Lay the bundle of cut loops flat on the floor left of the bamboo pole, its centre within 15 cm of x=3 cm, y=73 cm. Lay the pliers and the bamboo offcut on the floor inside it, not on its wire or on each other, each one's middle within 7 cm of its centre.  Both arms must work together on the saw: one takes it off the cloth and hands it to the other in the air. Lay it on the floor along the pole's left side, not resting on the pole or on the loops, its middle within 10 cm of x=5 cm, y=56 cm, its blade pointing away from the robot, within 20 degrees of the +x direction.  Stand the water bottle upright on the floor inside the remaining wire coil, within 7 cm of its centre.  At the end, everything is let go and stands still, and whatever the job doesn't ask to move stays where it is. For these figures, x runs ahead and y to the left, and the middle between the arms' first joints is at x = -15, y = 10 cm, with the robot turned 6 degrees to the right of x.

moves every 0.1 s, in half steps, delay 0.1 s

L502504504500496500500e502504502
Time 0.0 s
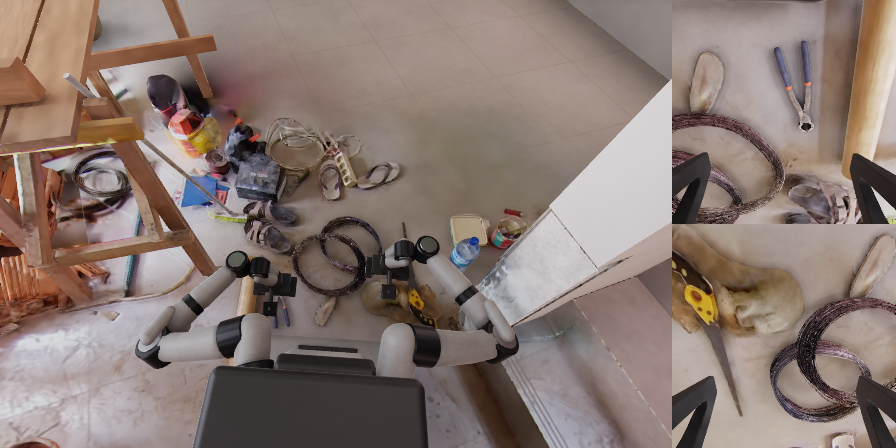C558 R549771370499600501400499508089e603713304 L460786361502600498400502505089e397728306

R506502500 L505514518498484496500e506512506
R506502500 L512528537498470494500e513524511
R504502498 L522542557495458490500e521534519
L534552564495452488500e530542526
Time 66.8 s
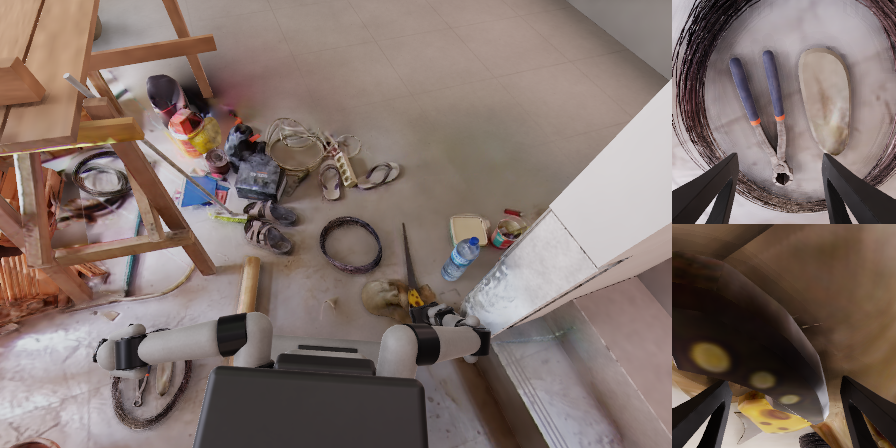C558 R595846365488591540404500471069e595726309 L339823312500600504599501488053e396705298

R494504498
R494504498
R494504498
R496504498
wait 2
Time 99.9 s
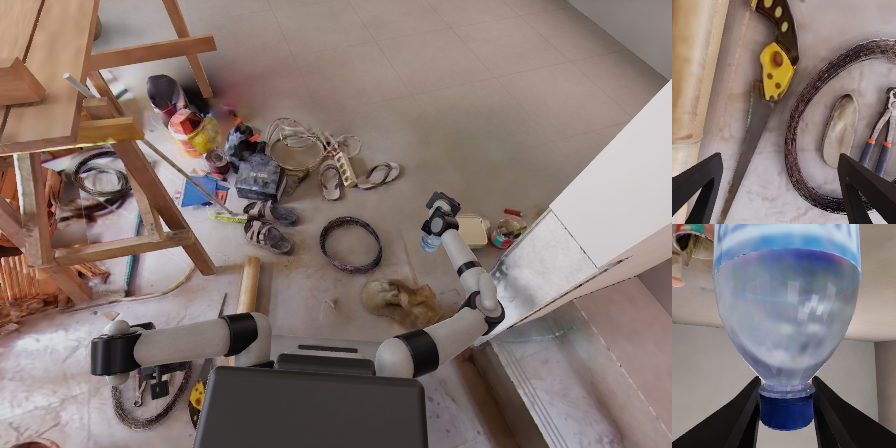C558 R611750436557557560427501568032e593700318 L382798300505597478404499473073e403674291

R507468508506502498490
R510474503506502498490
R508472505506502498490
R508472505506502498490
R508474505506502498490
R506474506
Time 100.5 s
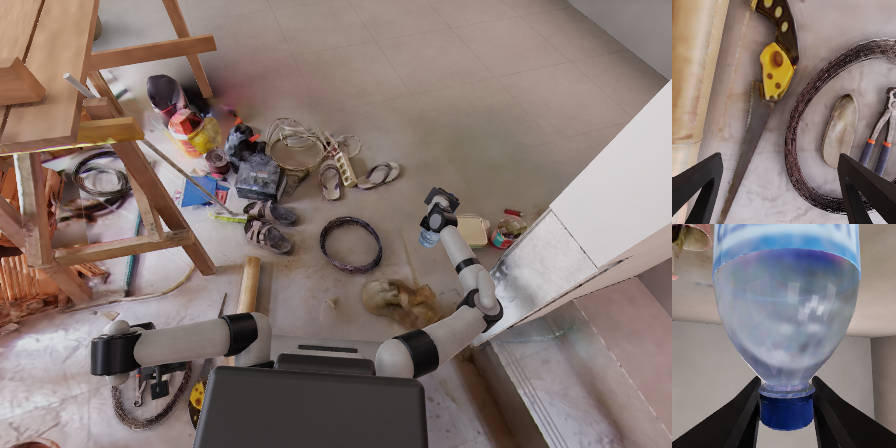C558 R610748437556556561426501568032e592699319 L382798300505597478404499473073e403674291

R506480504
R504488502
R502496500
hold
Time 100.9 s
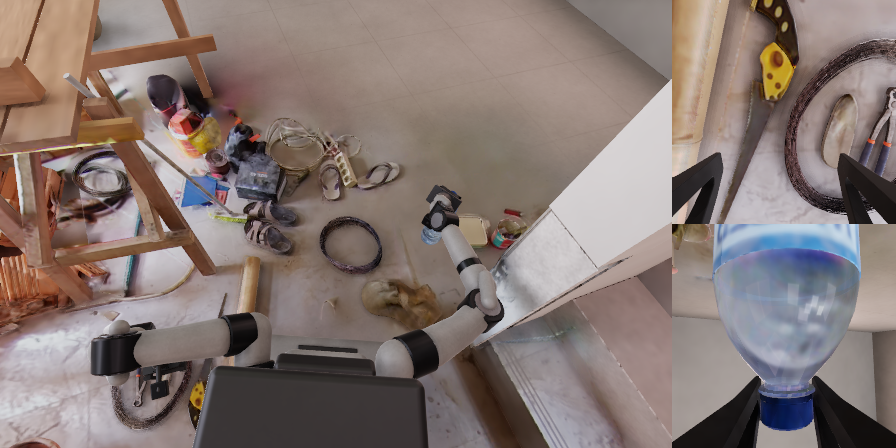C558 R611745437557554562427500568032e592699319 L382798300505597478404499473073e403674291

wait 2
R453510517500486500490e493504509
R337532549500452498490e476514528
R194558564498412498490e455524549
R236552546496430504490e463520541
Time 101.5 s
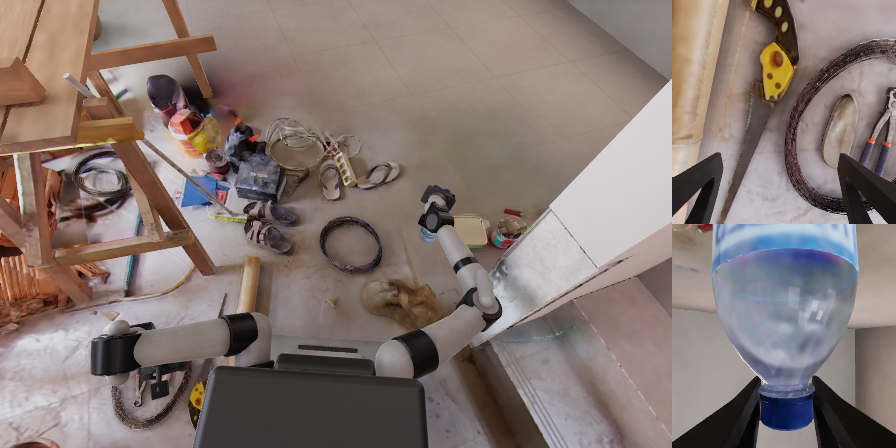C558 R599747442549551571417503556032e590699321 L382798300505597478404499473073e403674291

R198552512495422508490e455520543
R210546481496418500490e454516537
R273546467496434496490e462514531
R374528474494466502490e477510518
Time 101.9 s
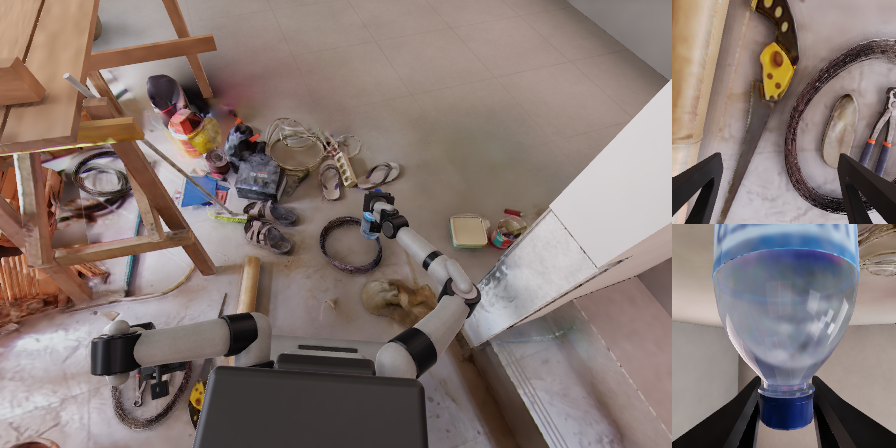C558 R542756445504552585400501505032e582703328 L382798300505597478404499473073e403674291

R457508491498490502490
hold
R514506501
R502506498
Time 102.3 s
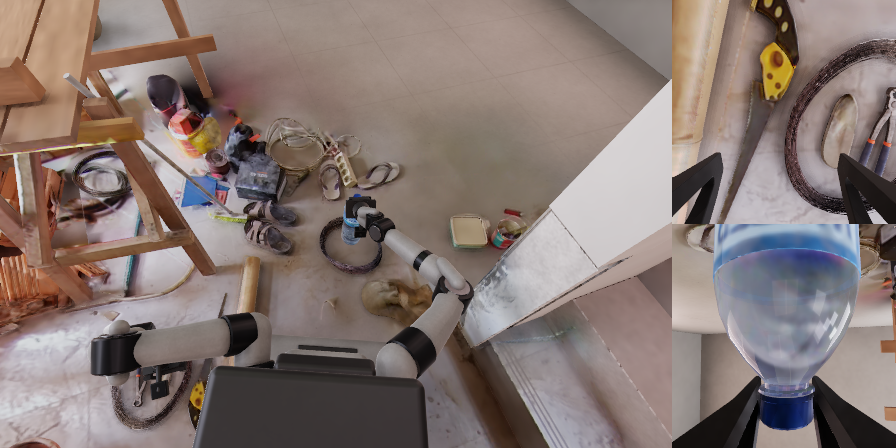C558 R530758443495553585400499494032e579704330 L382798300505597478404499473073e403674291

R496504498
R496504498
R498504498
R498504498
R500528498
R498552498
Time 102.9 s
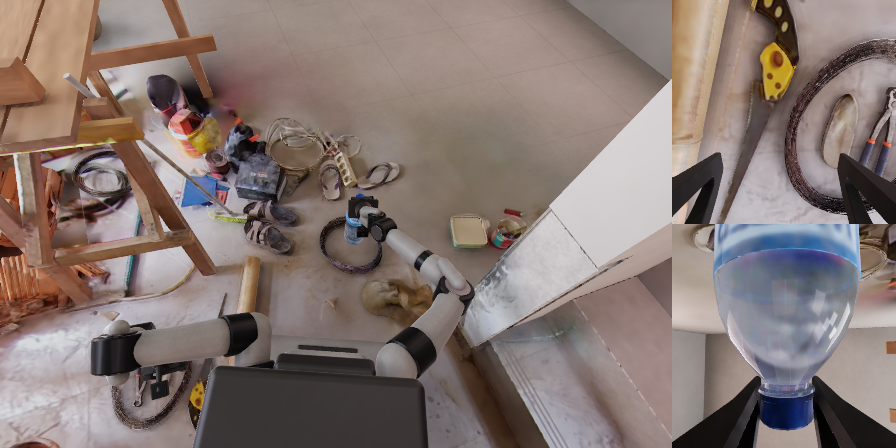C558 R531758443495553585400500494032e579705330 L382798300505597478404499473073e403674291

R496568498
R496566496
R494552496
R492538499
